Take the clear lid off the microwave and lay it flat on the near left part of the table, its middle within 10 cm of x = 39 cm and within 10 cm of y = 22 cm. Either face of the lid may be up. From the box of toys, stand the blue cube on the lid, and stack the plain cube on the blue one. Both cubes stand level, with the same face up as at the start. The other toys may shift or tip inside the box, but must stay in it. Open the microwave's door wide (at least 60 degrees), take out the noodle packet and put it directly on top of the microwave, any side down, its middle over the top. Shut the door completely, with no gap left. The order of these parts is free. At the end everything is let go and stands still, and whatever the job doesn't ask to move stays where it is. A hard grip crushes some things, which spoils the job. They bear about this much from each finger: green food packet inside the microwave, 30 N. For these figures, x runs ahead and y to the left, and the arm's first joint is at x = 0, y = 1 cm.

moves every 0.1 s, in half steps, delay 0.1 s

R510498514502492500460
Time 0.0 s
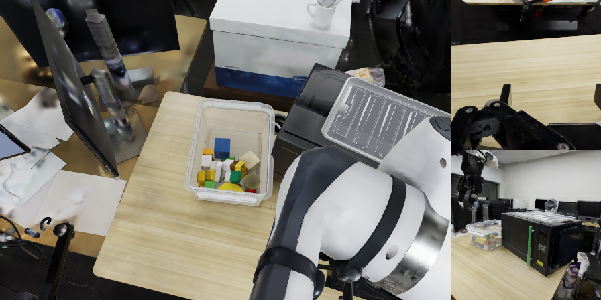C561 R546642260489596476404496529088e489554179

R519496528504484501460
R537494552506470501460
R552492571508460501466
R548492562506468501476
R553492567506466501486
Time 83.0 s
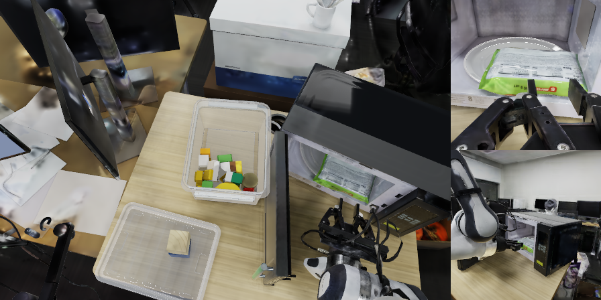C561 R585693311534524591594499465040e530571213

R485496503
R485496503
R486496501
R490496500
R496496499
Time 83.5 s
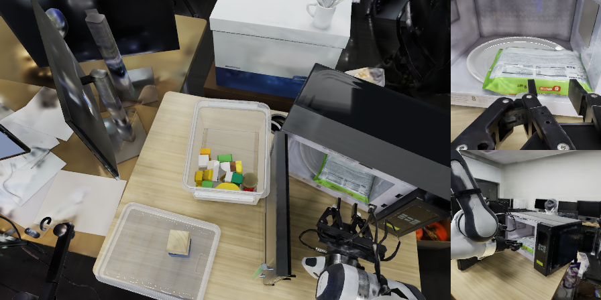C561 R584693311534524591594499466040e530570212

R498496498
R500494498
R500494500
R500494500
R498496500
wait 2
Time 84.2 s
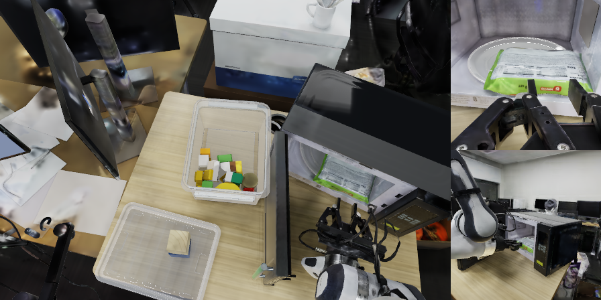C561 R584692311534524591594500465040e530570212

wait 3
R508500524
R518502548500502500500
R529502574
R536508594500504500500
R540518605500506500500
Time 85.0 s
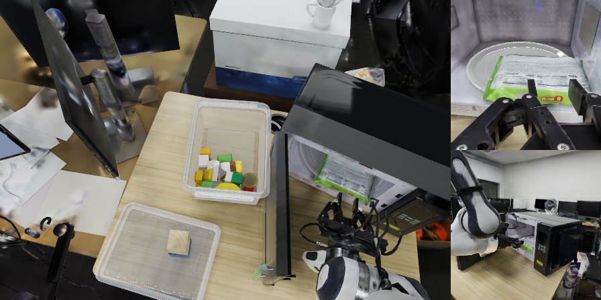C561 R585690316534523591594500465040e530571213

R543526608
R547532608500506498500
R550536605498506498500
R542538581498504498500
R540540572496504497500
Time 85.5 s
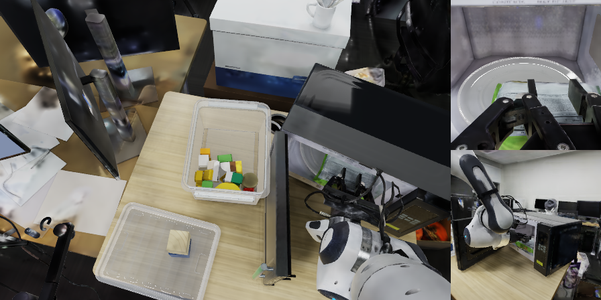C561 R590688333537522590592502462040e533576220

R537538564497504495500
R536536559497504495500e542558528
R531536552497504495500e538554525
R529540544497504495500
R526544533497504495500
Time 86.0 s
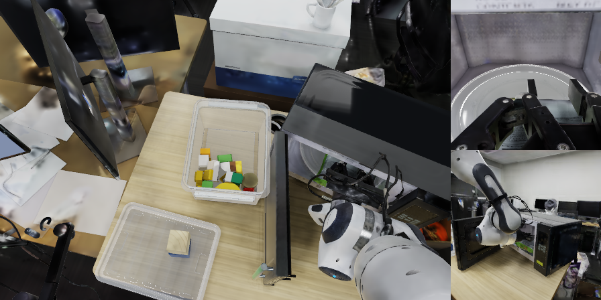C561 R594689343538521590592503460040e537582224

R526546527494502497500
R521544520494502497500
R519544520495502495500
R515544519495502495500
R513546519495500495500e530542512
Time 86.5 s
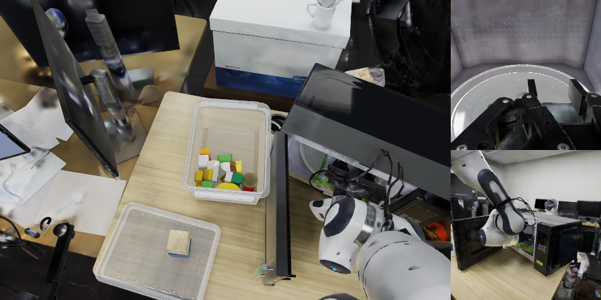C561 R596692346539521590591503459040e539586226

R513546517495500495500e531542510
R514540513
R517536507
R517532505
R515530505
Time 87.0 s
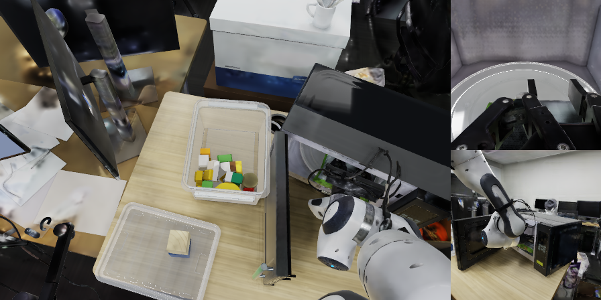C561 R596694347539521590591502460040e541588226

R513528504
R511528504
R509526504
R508520501
R504516499
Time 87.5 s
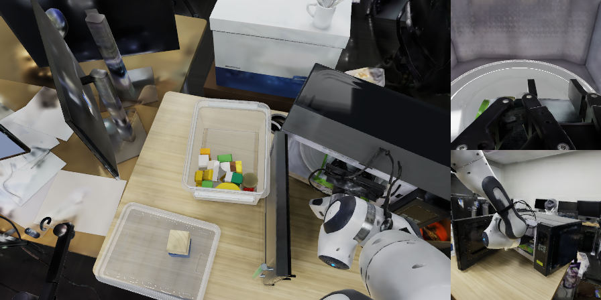C561 R598696348540521589591500459040e542590227

R501514496
R499514496
R497512495
R497510495
R497510495
R497510495
R497510495
R497510495
R497510495
R497510495
R497510495
R497510495
R494504489
R489500480
R485498473493500503500
R482498466491498506500
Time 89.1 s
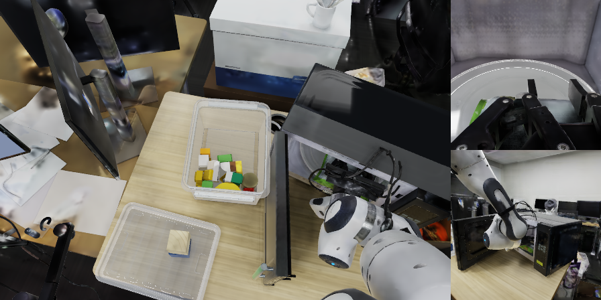C561 R598696349540521589591500459040e543591227

R477498457484496507500
R473498450482496509500
R473496457484496507500
R471496458486496508500
R471496460488494508500
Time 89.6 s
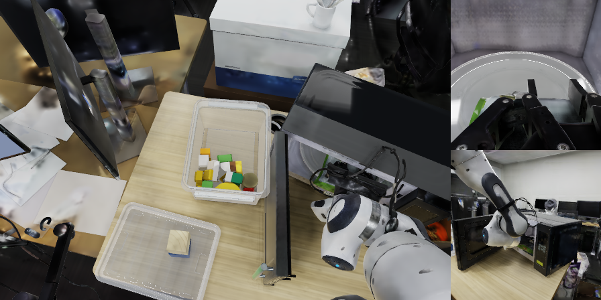C561 R597697345539528588592499460040e542589225

R471496460488494508500
R471494458488494508500
R471494458488496508500
R471494458490496508500
R474494463493496507500
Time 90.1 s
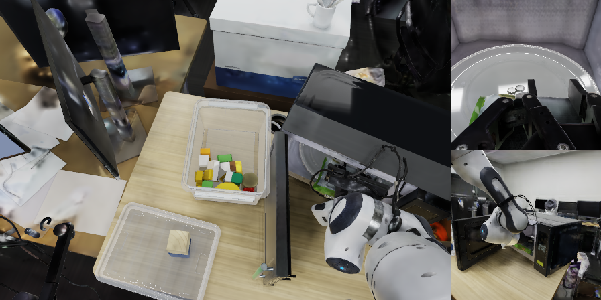C561 R596697342536534587592499462040e541586224

R477494469495498507500
R480494474497498506500
R480494476497498506500
R482494476
R482494476
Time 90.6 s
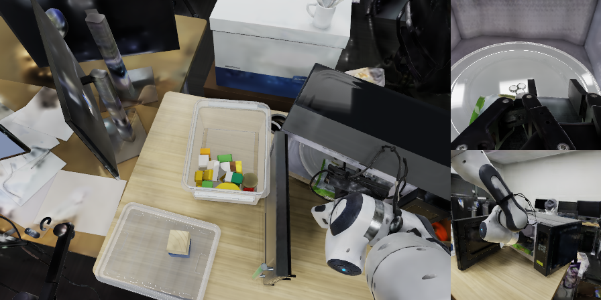C561 R595697341535536586593499462040e540585223

R484494479
R489496482
R492498488
R495500493
hold
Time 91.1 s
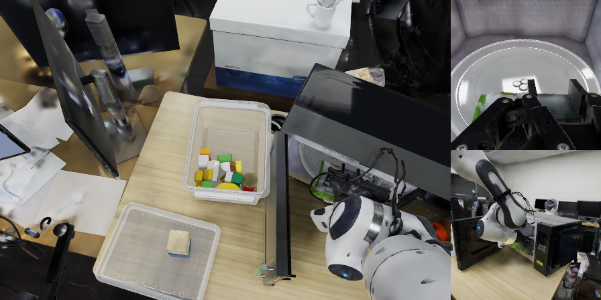C561 R593696338534538586593501463040e538582222

R500504502
R501504504
R501504506
R501502506
R501502506
R501502506
R501502506
R501502506
R503484507504500499500
R503464507507500497500
R500448500511500498500
R499434496514502499500
R485434469520504512500
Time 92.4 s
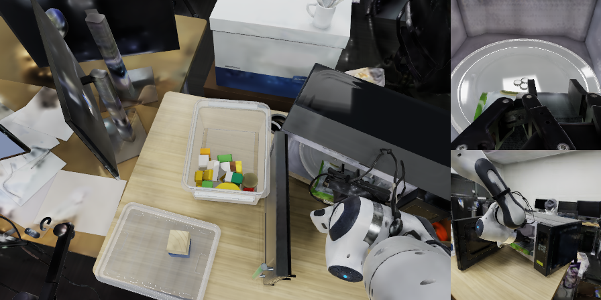C561 R592695337534538586593501463040e538581221

R474436444524508523500
R478440451523508518500
R476440443525508521500
R471438438528510525500
R471440446526508523500
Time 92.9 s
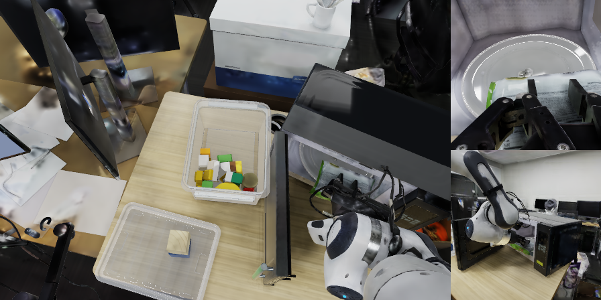C561 R588694328532537587590517460040e535576216

R469438437528510525500
R466438433529510528500
R470438442528508525500
R472444444529510528530
R475448449530510534530
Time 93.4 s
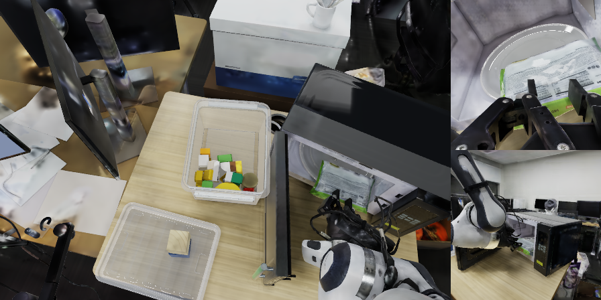C561 R581693315530535589581539457041e532570209

R481458468534512539527
R492466486535512541517
R502472502535514541508
R508478514535514543500e526514489
R511486518537514543500
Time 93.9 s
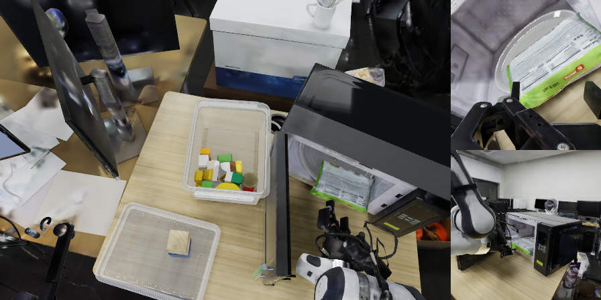C561 R577694307529531591563565458070e531569205

R512490521537514543500
R517492519537514543500
R521494518537516543500
R525492521537516543500
R526490523539516544500
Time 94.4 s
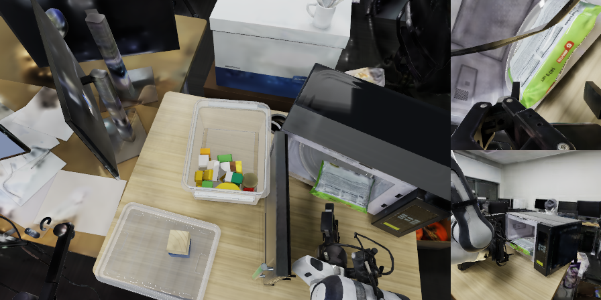C561 R575699307528527592536586464070e539574204

R528488525539516544500
R530488524539518544500
R532486526536516539500
R534484527532514534500
R541474540529512521500
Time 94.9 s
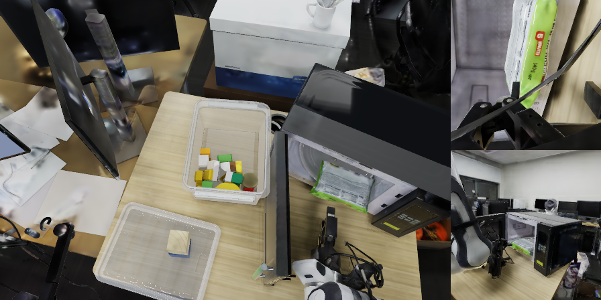C561 R575705307528522593504597476070e547581202

R549466552524510513500
R554458563522508504500
R557456567519506497500
R549458556515504495500
R545462553513504494500
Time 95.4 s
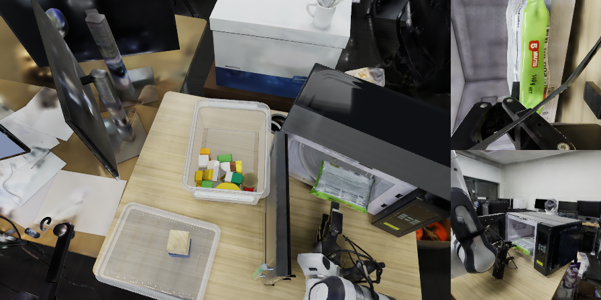C561 R578706313530518594494598483070e552587201

R544464551511504496500
R542464548511504496500
R541464542509504496500
R539464540509504496500
R538464537509504496500
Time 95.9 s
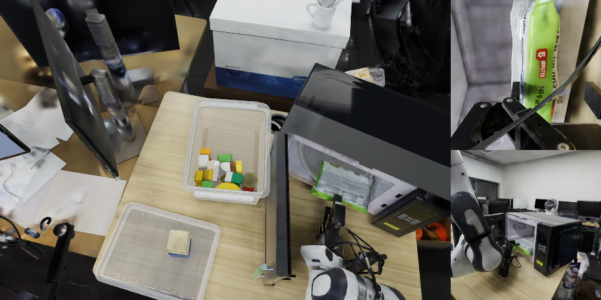C561 R580706318530515594494599486070e554590203

R540464538509504496500
R540466538509504496500
R538466537509504496500
R535466533507504495500
R532466526507504495500
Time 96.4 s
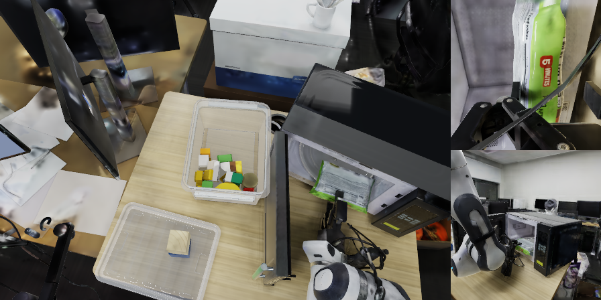C561 R582706321530514594494599487070e555592204

R531466522507504495500
R531464520507504495500
R531464520507504495500
R531464520507504495500
R525468517507504495500
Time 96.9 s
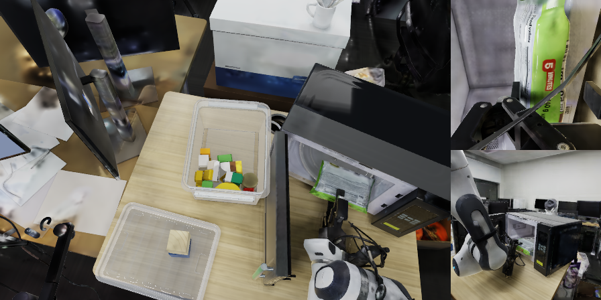C561 R584705322530513594495599487070e555592205

R516476511505504497500
R508486503
R504494499
R503498494
R501498494
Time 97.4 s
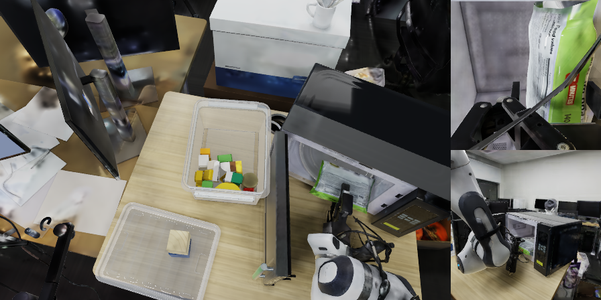C561 R586702325531511594496599490070e555592205

R501498494
R499498496
R496498497
R496498497
R496498497
R498498498
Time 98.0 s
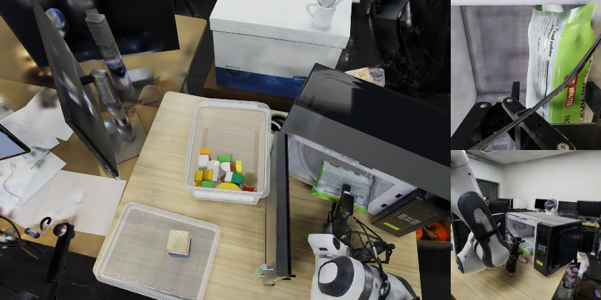C561 R586702324532511594496599490070e555592205

hold
hold
hold
hold
R500498500500500500469
